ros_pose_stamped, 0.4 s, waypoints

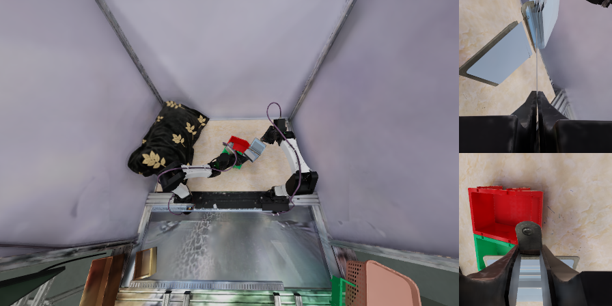R 360 -234 230, 64 16 -75, -36 -80 -48, 20. L 226 -111 198, 57 -80 -17, -35 -43 83, 0. Camera -165 -26 972, 49 3 -87, 0 -100 -4
right_pose: {position: {x: 0.3597, y: -0.2338, z: 0.2301}, orientation: {x: -0.899, y: 0.260, z: -0.303, w: 0.179}}
right_gripper: {position: 0.0198}
left_pose: {position: {x: 0.2258, y: -0.1114, z: 0.1977}, orientation: {x: 0.765, y: 0.022, z: 0.360, w: 0.534}}
left_gripper: {position: 0.0005}

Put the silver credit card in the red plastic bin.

right_pose: {position: {x: 0.3599, y: -0.2338, z: 0.2299}, orientation: {x: -0.899, y: 0.260, z: -0.303, w: 0.179}}
right_gripper: {position: 0.0155}
left_pose: {position: {x: 0.2306, y: -0.0542, z: 0.2108}, orientation: {x: 0.799, y: -0.105, z: 0.350, w: 0.477}}
left_gripper: {position: 0.0000}
